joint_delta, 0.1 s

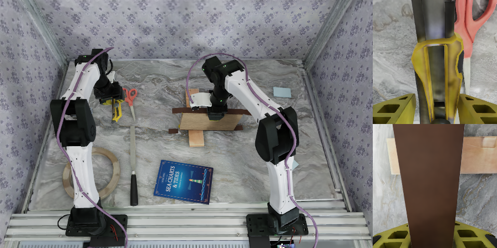R joints 25 123 113 -76 -7 -66, 377 -97 126, 0 13 -99, 100 5 0, 22. L joints 0 134 119 -71 8 -7, 470 291 77, 7 -14 -99, 14 -98 14, 36. Camera -144 3 971, 49 0 -87, 0 -100 0

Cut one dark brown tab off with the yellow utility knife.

R500507505493502496478 L516552544464422533464
